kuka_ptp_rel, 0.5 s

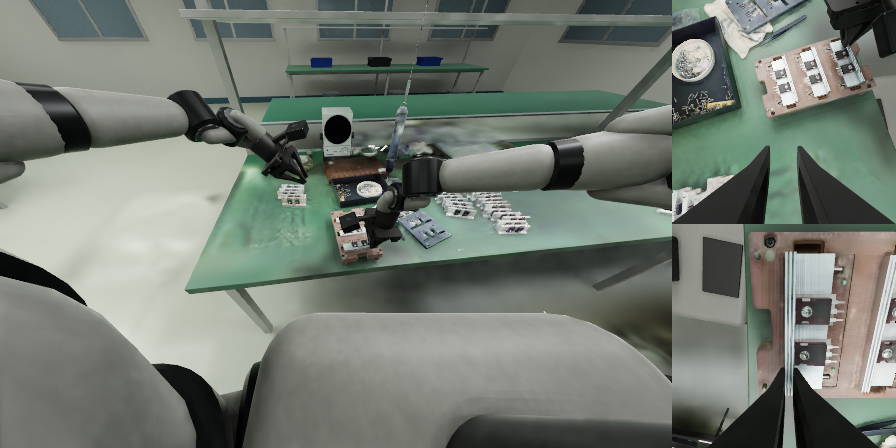R joints -79 44 -85 -120 22 49 -47, 390 -46 57, -2 14 -99, 98 19 1, 5. L joints -82 62 -77 -91 43 -3 -64, 501 147 201, 4 -66 -75, -99 8 -12, 20. Torso joints 480. Base. Camera 62 59 475, 70 0 -72, 0 -100 0

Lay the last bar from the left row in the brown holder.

R: PTP_REL {A1 -0.07, A2 -1.20, A3 -0.33, A4 0.67, A5 -0.23, A6 1.00, A7 -0.56}
R: GRIP(0.0)
L: GRIP(20.0)
